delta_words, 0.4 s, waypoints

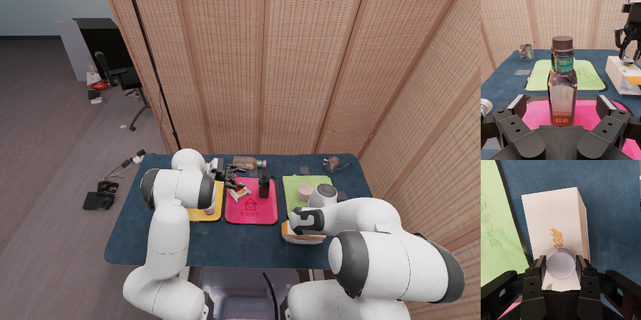R 296 1026 448, 0 100 2, -21 2 -98, 37. L -2 980 698, 96 28 -3, -3 0 -100, 85. Camera 1133, -2 76 64, 100 2 0

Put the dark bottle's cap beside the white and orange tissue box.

R right 2 down 12 away 2 tipnear 1 close 37 L right 1 down 1 away 1 tipaway 0 open 1
